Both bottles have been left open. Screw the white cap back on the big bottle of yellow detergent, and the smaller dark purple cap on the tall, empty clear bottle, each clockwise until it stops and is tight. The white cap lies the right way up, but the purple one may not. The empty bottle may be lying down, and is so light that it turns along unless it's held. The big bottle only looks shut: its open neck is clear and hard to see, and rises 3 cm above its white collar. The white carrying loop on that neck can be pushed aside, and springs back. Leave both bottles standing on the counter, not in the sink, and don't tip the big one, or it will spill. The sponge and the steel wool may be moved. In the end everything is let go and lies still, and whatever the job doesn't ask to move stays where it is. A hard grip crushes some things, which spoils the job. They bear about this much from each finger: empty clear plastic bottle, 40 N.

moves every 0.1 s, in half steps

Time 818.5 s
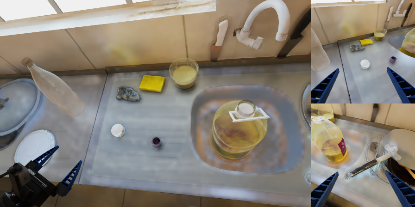C559 R602631262477559578596498529101e590608153 L402631287547527584587502450101e405640187

L502496502e498498500
L509486505501502494500e492494499
L519470509502506486500e484488500
L530456514501508478500e478482501
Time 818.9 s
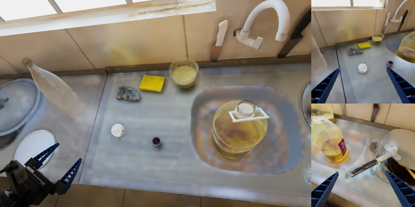C559 R602631262477559578596498529101e590608153 L405625289552521583585494448101e402638187

L539444517500510472500e472476500
L547434516497512466500e466470501
L553428517495514460500e462466503
L557424517490516453500e460460503
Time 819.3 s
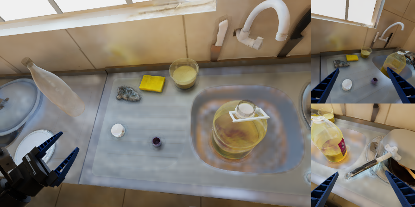C559 R602631262477559578596498529101e590608153 L415611292563508577576472441101e396632187

L557422517483518446500e456454506
L555422517478518440500e455450510
L549426522469518438500e457446512
L544436526461518435500e456442518
